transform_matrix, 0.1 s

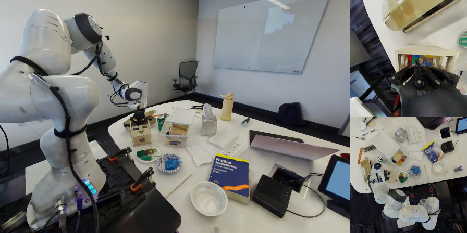R 428 367 103, -18 10 -98, 87 -44 -21, 0. Camera 0 -485 631, 62 65 -44, 72 -70 -2
matrix: 0.451 0.874 -0.179 0.428 0.893 -0.438 0.105 0.367 0.013 -0.207 -0.978 0.103; gripper: 0.000

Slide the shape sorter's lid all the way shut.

matrix: 0.452 0.872 -0.189 0.427 0.892 -0.440 0.103 0.363 0.007 -0.215 -0.977 0.113
